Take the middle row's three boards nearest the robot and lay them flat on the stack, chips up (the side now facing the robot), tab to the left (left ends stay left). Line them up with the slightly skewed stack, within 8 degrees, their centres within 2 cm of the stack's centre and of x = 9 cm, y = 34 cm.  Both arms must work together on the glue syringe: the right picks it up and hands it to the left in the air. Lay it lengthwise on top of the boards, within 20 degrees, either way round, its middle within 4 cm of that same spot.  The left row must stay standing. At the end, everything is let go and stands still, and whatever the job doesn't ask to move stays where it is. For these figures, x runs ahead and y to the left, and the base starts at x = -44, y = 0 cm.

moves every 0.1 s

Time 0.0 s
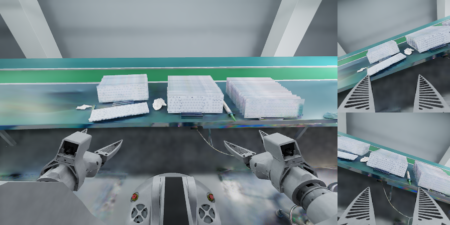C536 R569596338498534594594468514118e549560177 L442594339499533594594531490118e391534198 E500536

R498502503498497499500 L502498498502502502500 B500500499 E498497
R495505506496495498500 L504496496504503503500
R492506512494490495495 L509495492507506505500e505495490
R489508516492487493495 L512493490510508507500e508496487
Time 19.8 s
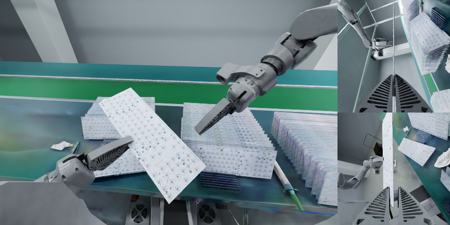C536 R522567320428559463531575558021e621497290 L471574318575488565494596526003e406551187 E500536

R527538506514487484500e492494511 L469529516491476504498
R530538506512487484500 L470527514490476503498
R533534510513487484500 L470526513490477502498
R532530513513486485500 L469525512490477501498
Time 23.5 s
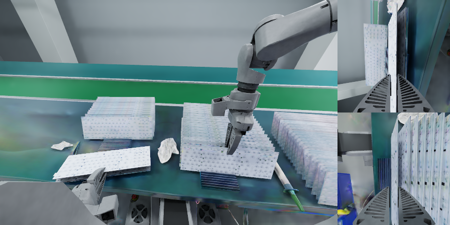C536 R559608334498599484509516598021e611490300 L434626324489542590507591459015e439550172 E500536

R499501486 L509500481503505501500
R499500492e504505499 L513489488507510502500
R500499496500500499478e502505500 L520481497511515502500
R501500498500500499478 L523477501512517502500
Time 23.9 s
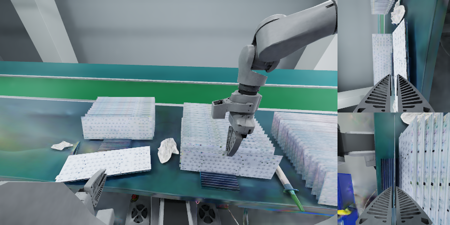C536 R558608331498599484510516598005e612491299 L438620321500529596500596471015e432544170 E500536

R501495500500500499493 L524475503513518503500
R501489501 L525475502513518503500
R499476502498501501500 L526474501513518502505
R497466503498502502500 L526472500513519501505
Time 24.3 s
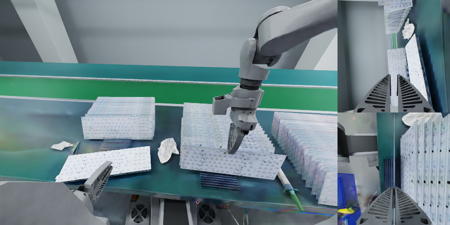C536 R558602330497598481511519598003e612489298 L447609322522511597492599491017e420543174 E500536

R489460504496505506497 L526472498512519501516
R481457501493508509497 L526472497512519501514
R476456498491510511497 L525471495511520501521
R476456497491510511497e503500497 L525471493511521500515
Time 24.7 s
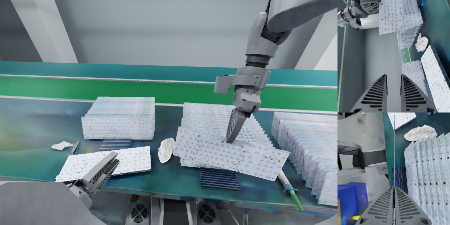C536 R551586329482594472518531593002e613486296 L455596321546495588491599510039e408543181 E500536

R474460496490511512497e504503498 L525470491510521499509e475503521
R474466493488513513497 L524470490510521500500e477504521
R473471492487514514497 L523468488509521499500
R471473492487514514497 L523468486508522499500
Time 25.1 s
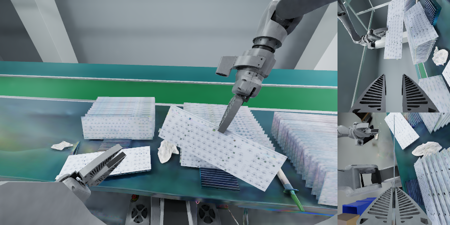C536 R539572327459583462526550583002e614488296 L464583317569483571498597526044e397544191 E500536

R471475491486514514497 L521466485507522498500
R471475491486514514497 L520465484506522498500
R472475492486514514497 L518462483504522497500
R472475492486514514497 L517460482503522496500e480496531
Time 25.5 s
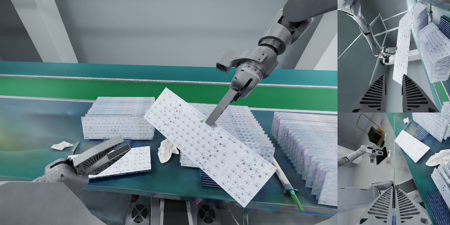C536 R527562323436565458528570565002e617493294 L471567311585474546511594533044e387541203 E500536

R472475492486514515497 L514469485502518497500e488501523
R473475492486514515497 L509477489501513498500
R473476491486514514497 L504488494501506499500
R474477489486513513497 L502497498
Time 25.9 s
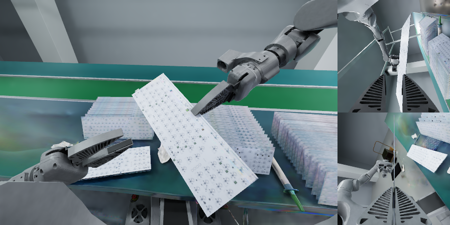C536 R515551321417541463523586545002e622500290 L474559307590471533518593532044e384541209 E500536

R481483490489510510497 Le507513494
R487488493492507508497 L501502499e509516492
R493493496496503504497 L501503499
R498497498e500498499 L502503499
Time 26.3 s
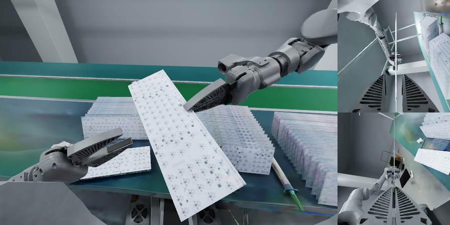C536 R510547319411531467519592536002e625504286 L473559307589470533519593533044e386544207 E500536

R499499498 L502503499
R499498499 L501502499
R499498499
hold
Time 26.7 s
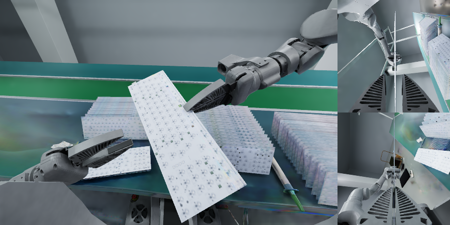C536 R510547319411531467519592535002e625503286 L474559307590471533518593532044e386545207 E500536

hold
hold
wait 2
L507499502
L513497505499501501500
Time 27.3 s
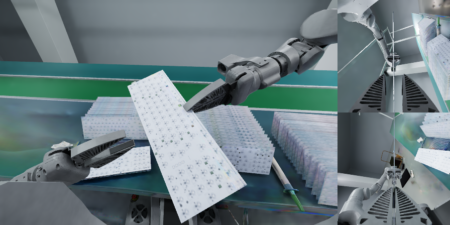C536 R510547318411531467518592535002e625503286 L476560307590472533517593532044e386546208 E500536

L523491510499501500495
L532489512500501499495e503518508
L528488512501500499484e505519507
L520487510501500499488
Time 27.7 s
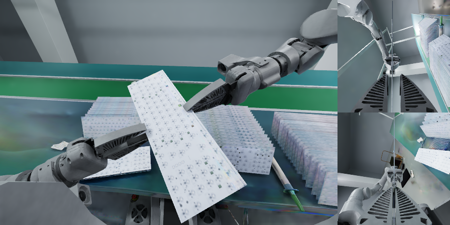C536 R510547318411531467518592535002e625503286 L487557311591473532517594530029e387550210 E500536

L511492505500500499468
Re499493500 L505495504501499499475
Re499492500 L501496503501499498492
L501497503
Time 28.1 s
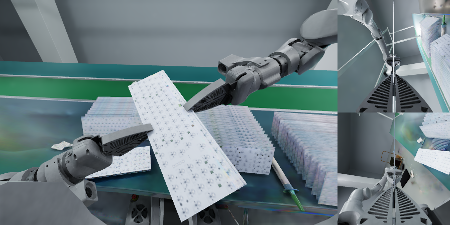C536 R510547319411531467519592535002e625502286 L489556312591472532518593531003e387551211 E500536

R499500499500499500521 L500498502
R500500498500499500521
R500501498500500500516 L497500500e504505497
R501503500 L494500499e505505495
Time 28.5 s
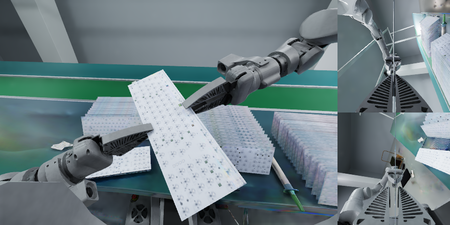C536 R510546318411530467518592535021e624501286 L489556312591472532518593531003e388552211 E500536

R503508501502499498500 L484505496499499500498
R506514501504497496500 L475509494499498501498
R513532503509494490500e494491508 L472520500498492504498
R518545504513491485500e492490511 L472527508497486506498e520498465
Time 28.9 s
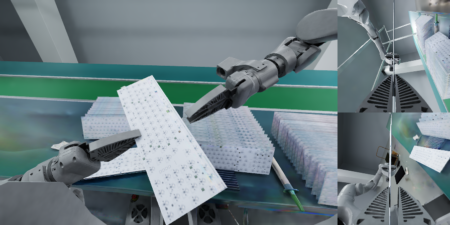C536 R514555319416541464524586544021e623499288 L480562312589477538511594532003e391550204 E500536

R523548507515489483500 L472530515496480507498e528498458
R526546509515488483500 L473531518495477507498
R529543511515488484500 L472530518494476506498
R530540513515487484500 L470529517493476505498
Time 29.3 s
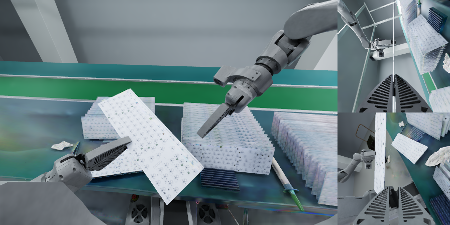C536 R523572322433564463533571563021e620496292 L471573318578488561494596527003e401549189 E500536

R531534516514486484500 L470527516492477504498
R533530518514485485500e490495512 L471526514491477503498
R535525523514485485500e490496510 L471524513490477502498
R535524521513485485500 L470523513490477501498
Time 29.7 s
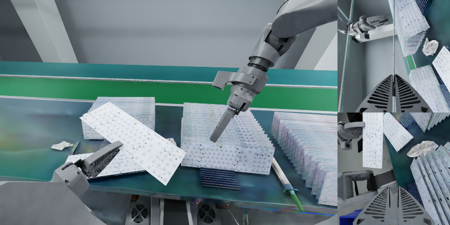C536 R538585329457584467532549581021e616493296 L460584324556501583483598511003e416546177 E500536

R535519524513484485500 L470522511489477499498
R535515527513483485500 L469522510489477499498
R534510529512483485500 L469522508488478498498
R533506530512483485500 L468521508488478497498
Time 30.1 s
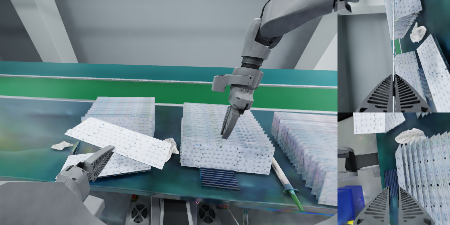C536 R554592341486596477518525595021e610487300 L448595328526517595485598486003e435545170 E500536

R525503525509487489500 L469520506487478496498e540499494
R518502517506491492500 L470520505487478496498
R510501509503495496500 L470519503487479495498
R504500504 L470519503487480495498e517510504
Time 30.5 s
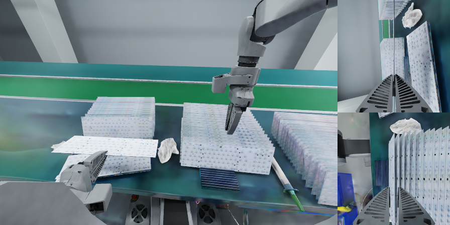C536 R560593347497599483509517598021e607484301 L438605330500535593498593465003e449547169 E500536

R502500502 L475520503490484496498e500514506
R502500502 L482522502494488497498
R502500502e497493498 L491520501497494499498
Re497492498 L495517500499497499498e480508504
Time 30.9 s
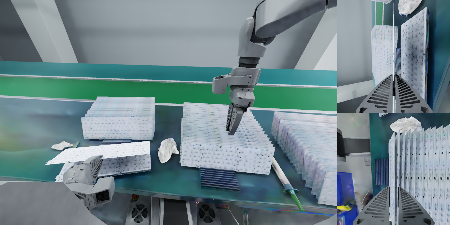C536 R560594347497599483509517598021e607484301 L433612331490543590506590457003e451551172 E500536

R499498502 L498509500e477504501
L500503501
hold
hold
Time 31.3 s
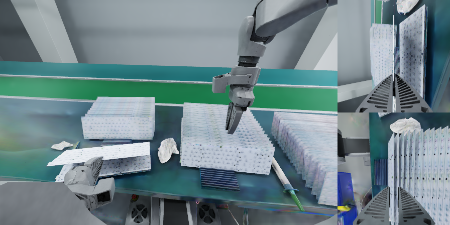C536 R560593347497599484508516598021e606483301 L433614331489543589506590457003e445552172 E500536

hold
hold
hold
hold
